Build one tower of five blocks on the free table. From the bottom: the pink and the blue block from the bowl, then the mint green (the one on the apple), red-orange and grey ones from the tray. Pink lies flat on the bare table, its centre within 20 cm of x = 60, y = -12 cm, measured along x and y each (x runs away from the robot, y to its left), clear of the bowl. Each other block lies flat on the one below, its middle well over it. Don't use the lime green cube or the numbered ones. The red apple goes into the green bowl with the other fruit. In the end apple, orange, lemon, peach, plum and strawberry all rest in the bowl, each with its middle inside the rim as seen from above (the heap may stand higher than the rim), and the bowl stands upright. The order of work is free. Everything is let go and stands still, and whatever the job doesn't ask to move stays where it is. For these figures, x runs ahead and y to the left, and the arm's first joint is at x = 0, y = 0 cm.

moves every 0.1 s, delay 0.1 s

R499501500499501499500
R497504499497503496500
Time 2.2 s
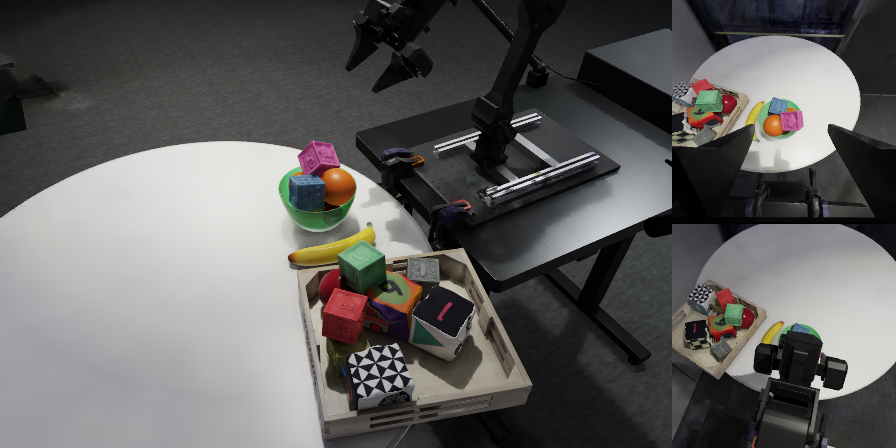C542 R508615475435567465451497587085

R495507498494505493500
R494509498491508490500
R491512498489512487500
R489515498487514484500
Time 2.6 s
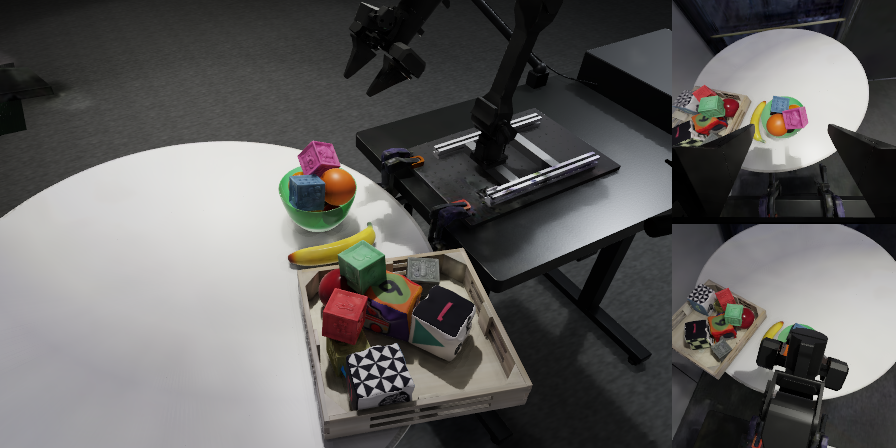C542 R505619475440572465462513592085

R488517498485517481500
R488518498484519480500
R488520499484520479500
R487521499484521478500
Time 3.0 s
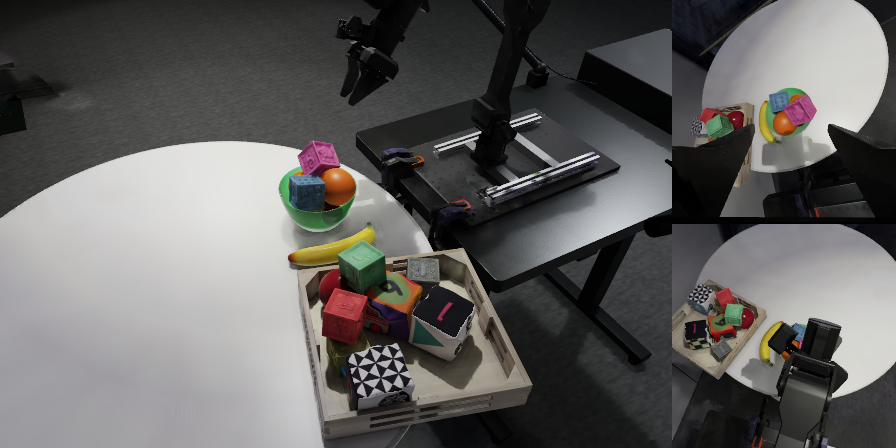C542 R500626474451580464494538592085

R487521500484523477500
R488520500485523478500
R489520501486523478500
R490518502487521480500
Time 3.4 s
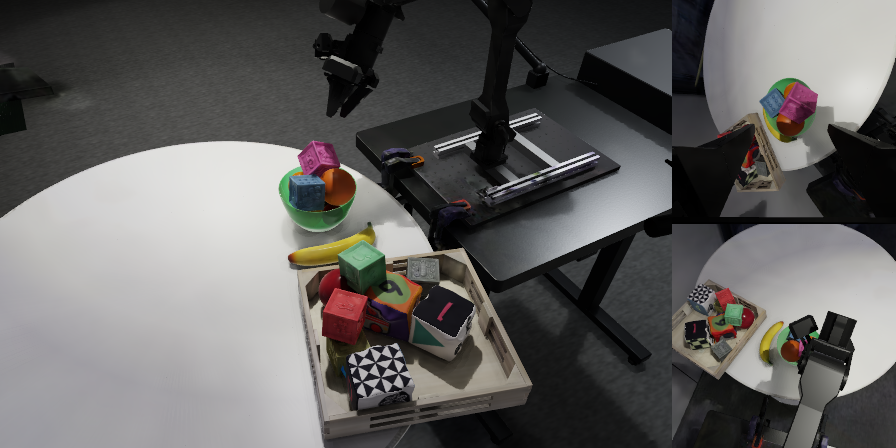C542 R496634475463585462532550580085

R491516502489520482500
R492514502491518484500
R493511502493514487500
R495508502495511490500
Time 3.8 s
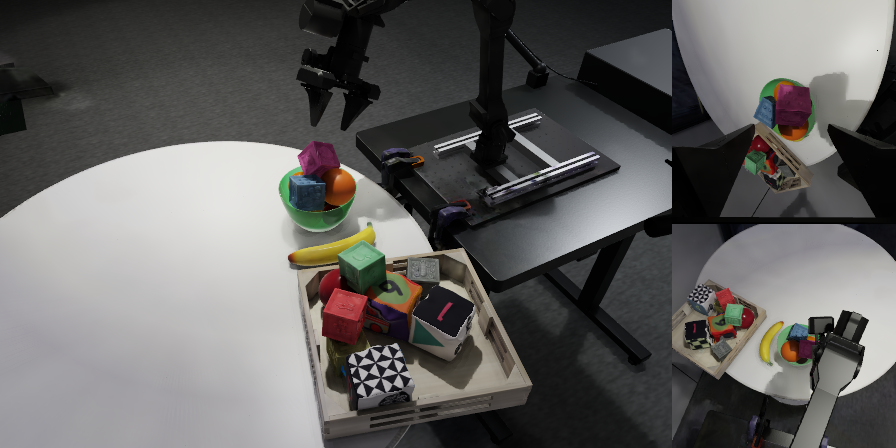C542 R493641476473587459563548560085

R497505501497506494500
R499502500499502497500
hold
hold
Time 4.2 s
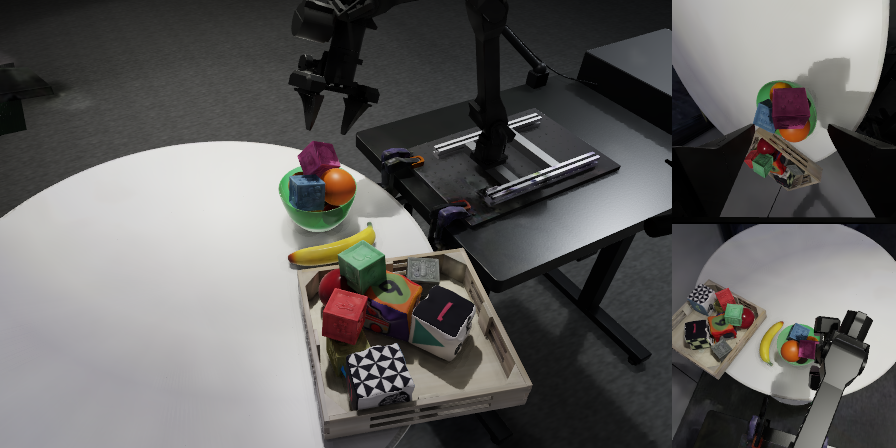C542 R492643477477587457572545553085

hold
hold
R499505496498499501495
R498510494497499502495
R500512495497499501495
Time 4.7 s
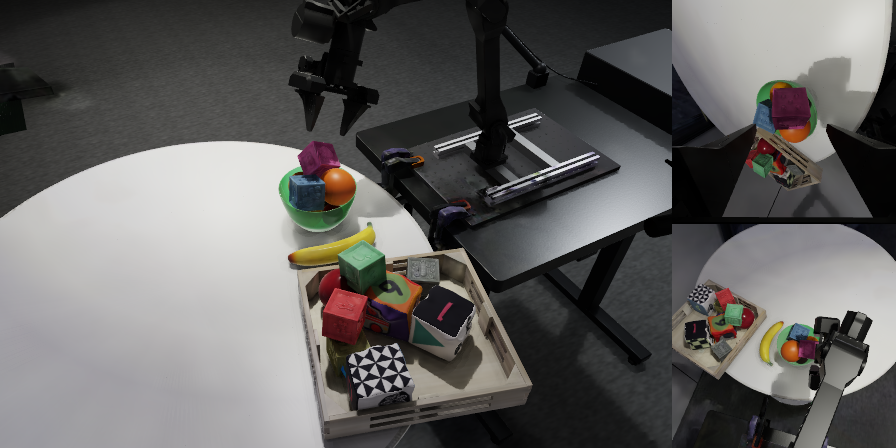C542 R492645476476586455571547553077

R499510495
R497511493
R497510494
R497511494
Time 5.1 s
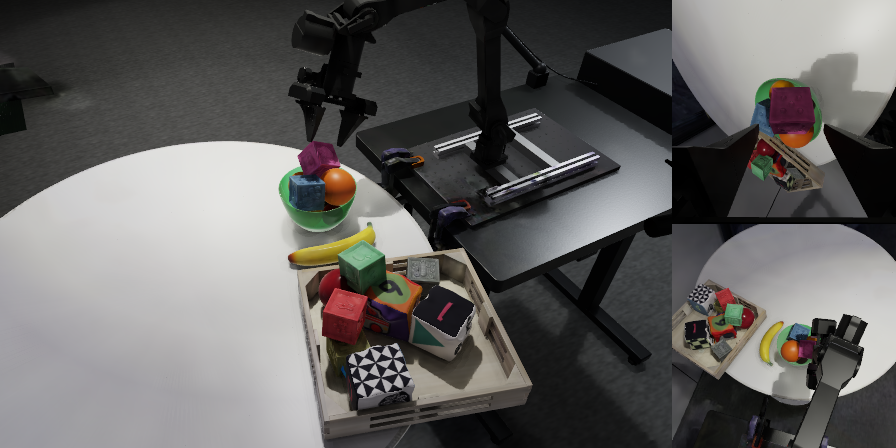C542 R491648473476585454570548553076

R496511493
R497511494
R497509496
R498508497
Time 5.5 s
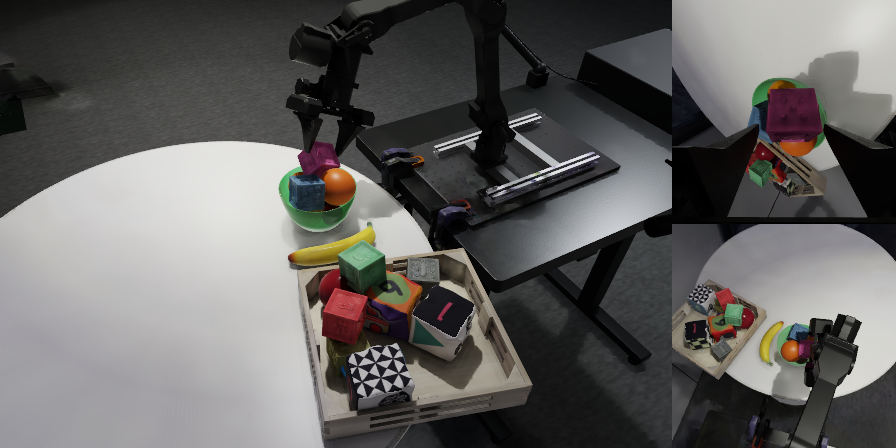C542 R490652471476586454570548553076

R499506497500500500495
R499504498500500500495
R499501499500500500492
R499501500500500500492
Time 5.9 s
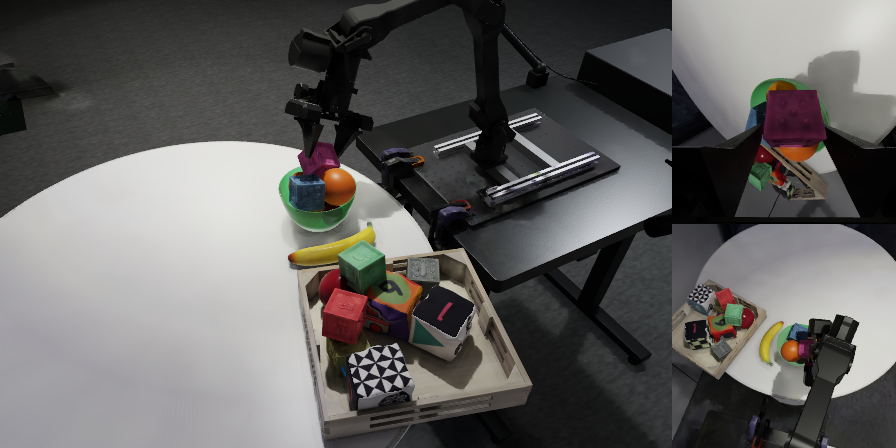C542 R489654470476585454570548553069

R500501500500500500492
R500500500500501500492
R500500500500501500492
R500500500500500500492
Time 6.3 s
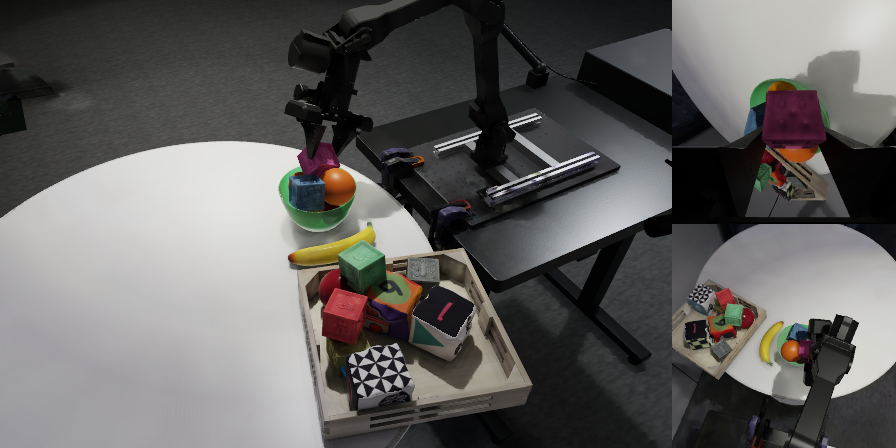C542 R489655470476585454570548553049

R500501501500500499492
R500500500500500500495
R500500500500500500492
R500501500500500500495
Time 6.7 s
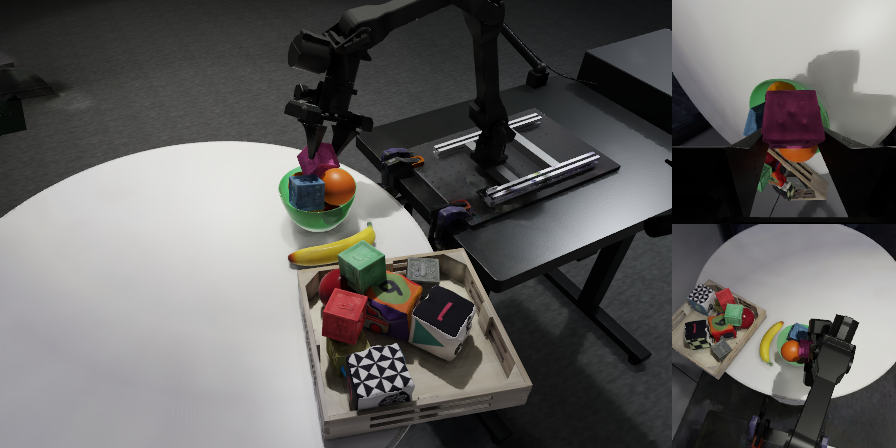C542 R489655470476586454570548553047

R500499500500500500495
R501497500500500500506
R501494500
R502490501
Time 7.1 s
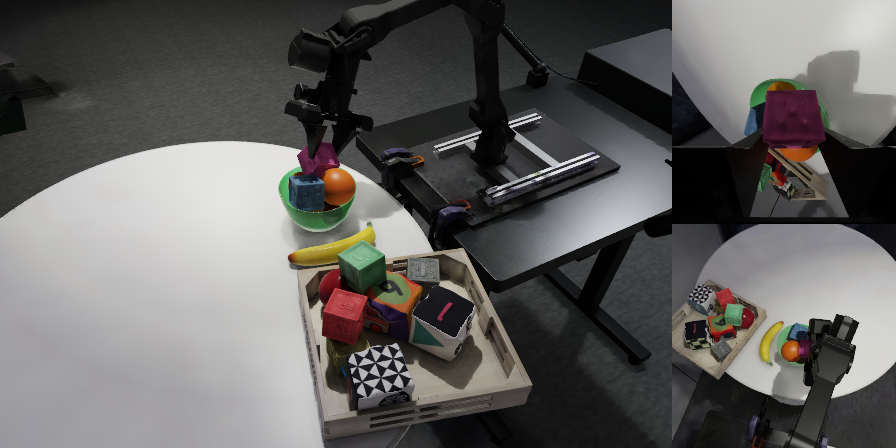C542 R490654470476585454570548553047

R502486501
R502484501
R501489501
R501489501
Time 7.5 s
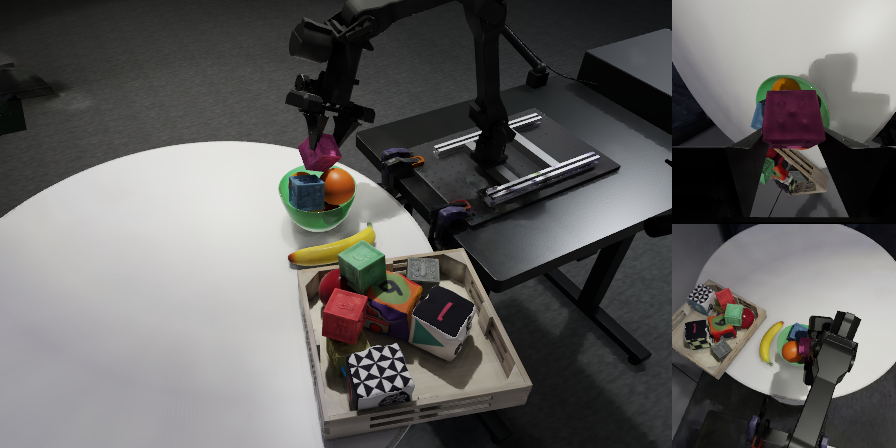C542 R490649471476585454570548553047

R502487501
R502484501
R502487501
R501487501
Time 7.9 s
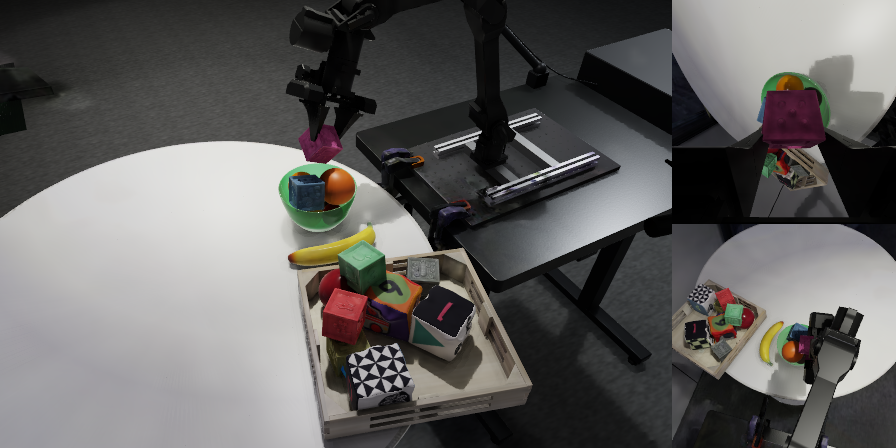C542 R491643471476585454570548553047

R501486501
R502484500
R502486501
R501493500
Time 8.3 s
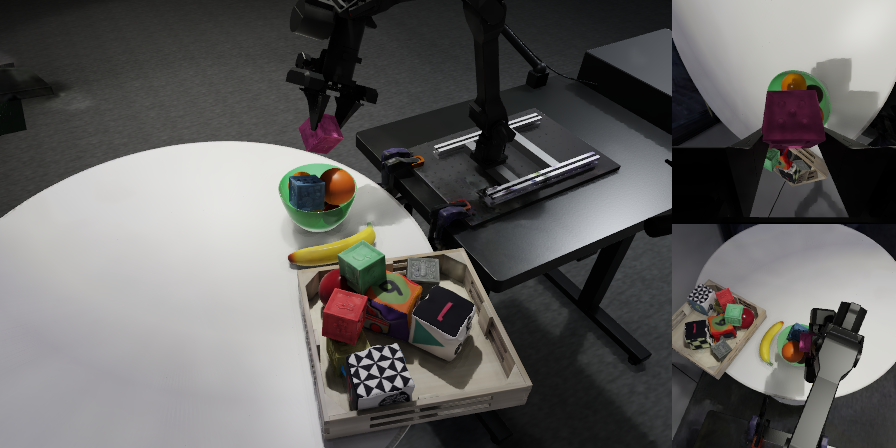C542 R491638471475585454570548553047

hold
hold
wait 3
R499501501501499501500
R496505504502497504500
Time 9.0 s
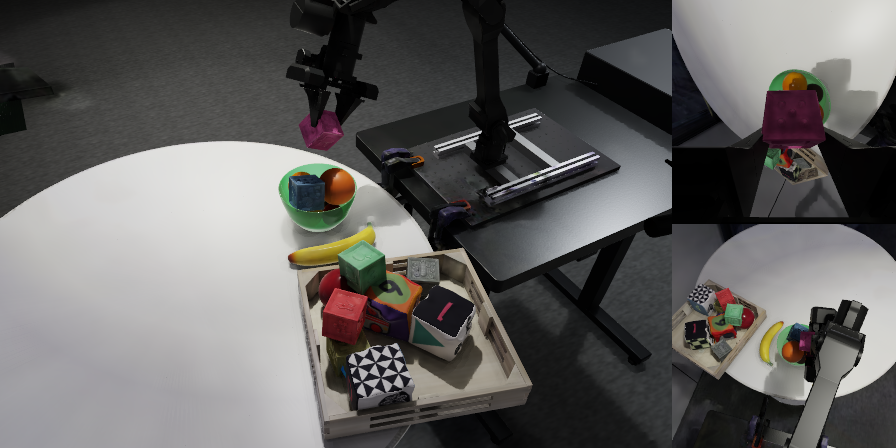C542 R491637471475585454570548553047

R492509506504495507500
R487514509507493511500
R485517512509490515500
R484521516511488517500
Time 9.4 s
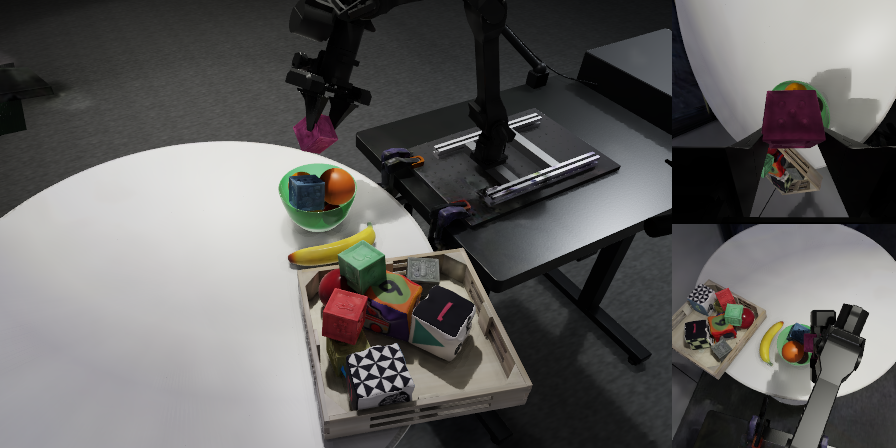C542 R487642474468585458556553564047

R483523519513487519500
R484523521516486520500
R486524522518486520500
R489525524519487519500
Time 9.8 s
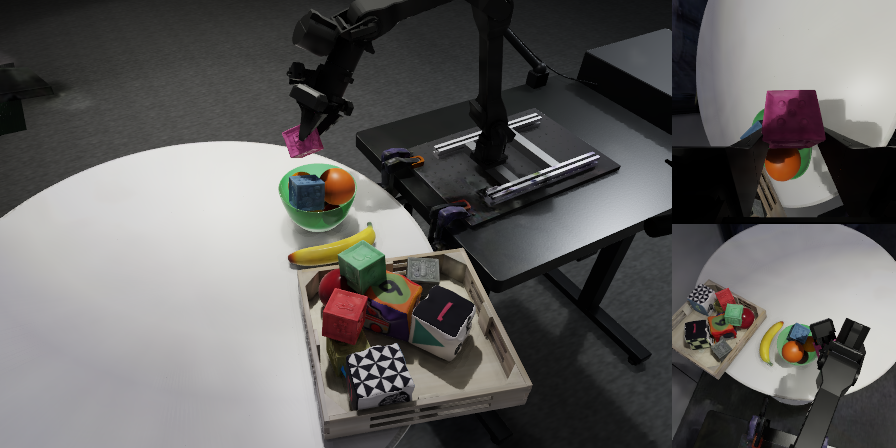C542 R481652482453582467527549583047

R491525526520487519500
R494523526521488518500
R496520526521489517500
R500518524520490514500
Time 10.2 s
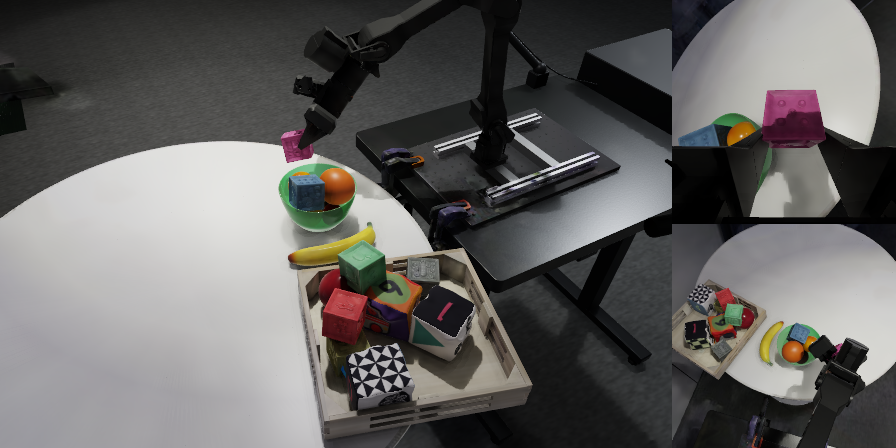C542 R478661492438575478501528596047

R501515523519492512500
R503513519517493511500
R504511517514495508500
R503507513510497506500
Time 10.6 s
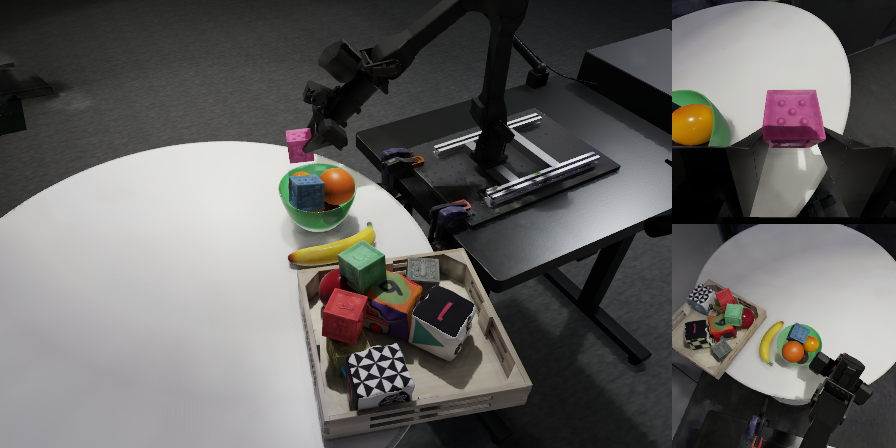C542 R480666500429569487487505599047

R502504507506498503500
R502502502503499501500
R501500500
hold
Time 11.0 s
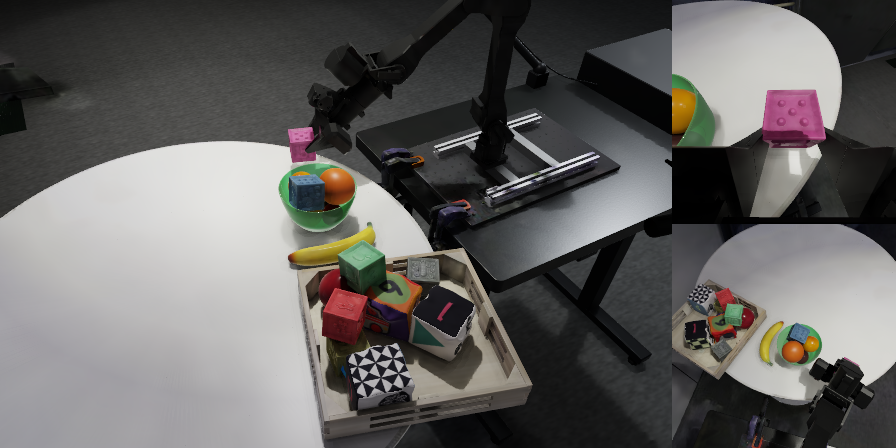C542 R480667501427568489485499599047

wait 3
R500506500
R499512501499500500500
R499513500
R500513500
